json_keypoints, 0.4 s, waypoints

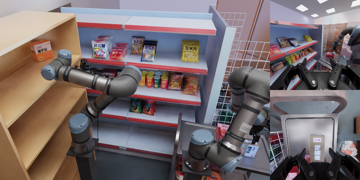R 337 -799 166, -1 0 -100, -99 11 1, 87. L 287 255 642, 55 -81 -19, -83 -56 0, 88. Camera -843 -132 1272, 83 14 -54, 17 -99 0
{"right": {"points": [338.2, -798.8, 286.2, 390.5, -804.8, 165.8, 283.7, -793.2, 166.7]}, "left": {"points": [221.4, 352.6, 665.3, 242.6, 225.0, 641.8, 331.8, 285.1, 642.0]}}

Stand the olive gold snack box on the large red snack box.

{"right": {"points": [337.3, -796.7, 229.7, 389.8, -802.9, 109.3, 282.9, -791.3, 110.1]}, "left": {"points": [221.4, 352.7, 665.1, 242.7, 225.1, 641.6, 331.8, 285.1, 641.8]}}
